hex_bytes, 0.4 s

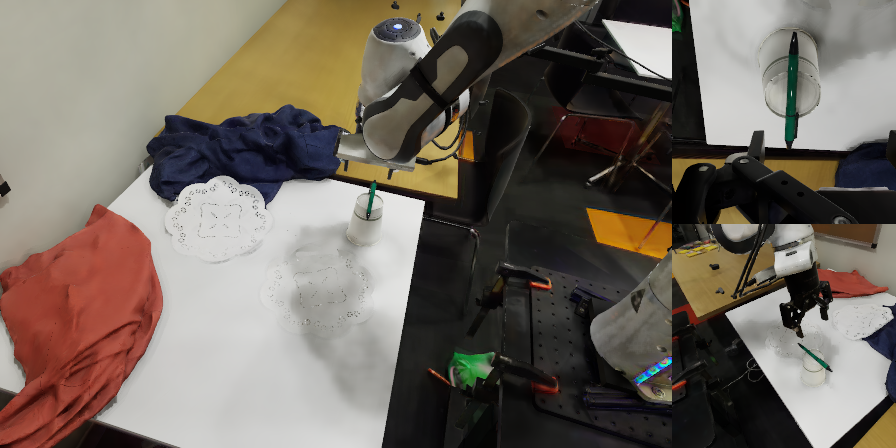R 114 544 744, 2 96 28, -99 -2 17, 88. Camera 747, 6 68 73, 100 -9 0

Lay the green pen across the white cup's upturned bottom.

7F97FF8107FA7FF7F2000
